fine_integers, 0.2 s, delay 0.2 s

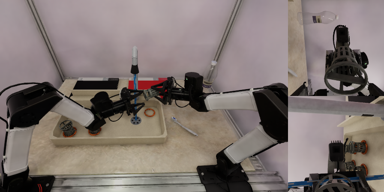R 319 -133 208, 41 89 -17, 2 -19 -98, 45. L 293 -69 186, 31 -94 13, -3 13 99, 77. Camera -199 -35 638, 75 -7 -66, -7 -100 2
31905,-13307,20758,-17311,2929,-3887,4534,29265,-6933,18607,14249,2373,2545,7683

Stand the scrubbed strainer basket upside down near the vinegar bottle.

35747,-18729,20938,-19230,4060,-5098,0,28295,-1831,19228,15927,2916,2528,7752
